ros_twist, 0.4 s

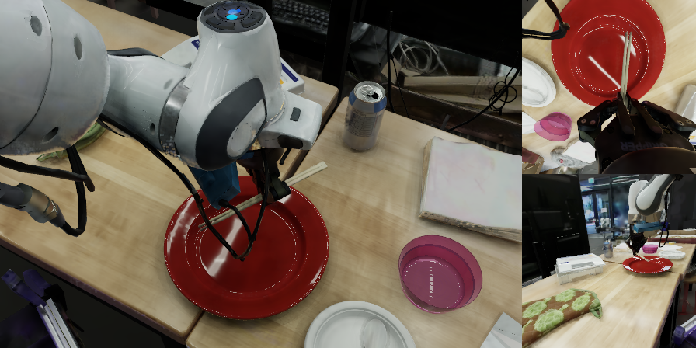R 446 110 74, 11 -3 -99, 19 98 -1, 12. Camera 142 -252 719, 39 48 -78, 78 -63 0

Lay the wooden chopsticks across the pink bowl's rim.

twist: {linear: {x: 0.001, y: 0.000, z: 0.001}, angular: {x: 0.00, y: 0.00, z: 0.00}}
gripper: {position: 0.000}
